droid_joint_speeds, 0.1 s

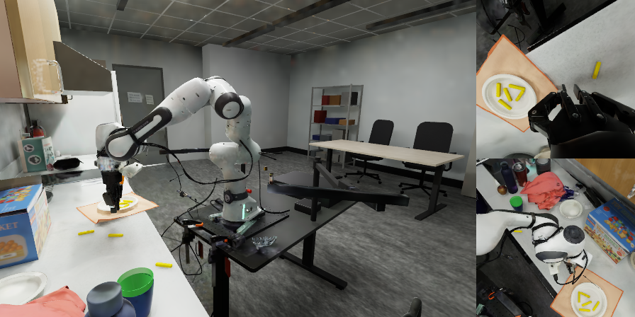R joints 55 30 -75 -125 38 127 -4, 527 -158 206, 1 0 -100, 63 78 1, 26. Camera 811 850 612, -68 -70 -21, -71 70 0

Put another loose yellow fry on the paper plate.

[0.14, 0.08, 0.06, 0.10, 0.05, -0.06, 0.29, 0.65]
